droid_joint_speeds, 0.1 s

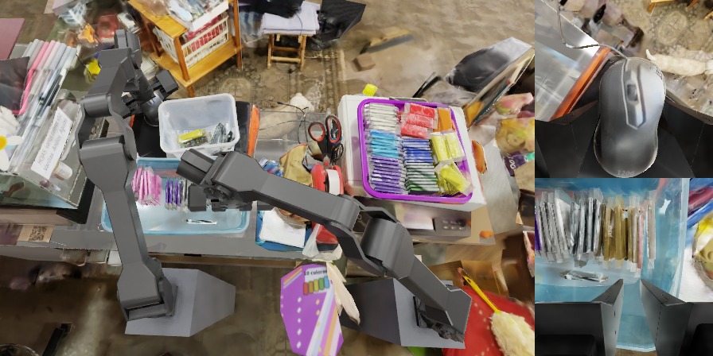R joints 65 141 125 -66 4 60, 226 161 113, 13 10 -99, 10 -99 -9, 17. L joints 13 147 123 -50 -4 -24, 539 437 67, 26 13 -96, 60 -80 6, 64. Camera 15 80 790, 38 0 -92, 4 -100 2

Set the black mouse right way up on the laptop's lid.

[0.00, 0.00, 0.00, 0.00, 0.00, 0.00, 0.79, 0.00, 0.01, 0.02, 0.00, 0.00, 0.00, 0.32]
